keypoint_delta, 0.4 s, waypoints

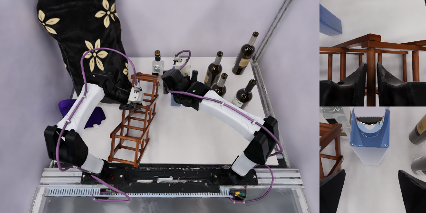R 67 704 510, 3 52 86, 100 -1 -3, 84. L -107 744 423, 81 59 -7, -21 16 -96, 12. Camera 968, -2 87 49, 100 3 0

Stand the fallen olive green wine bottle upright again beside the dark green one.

R500524543482492498491497507 L499501501502500511497504487
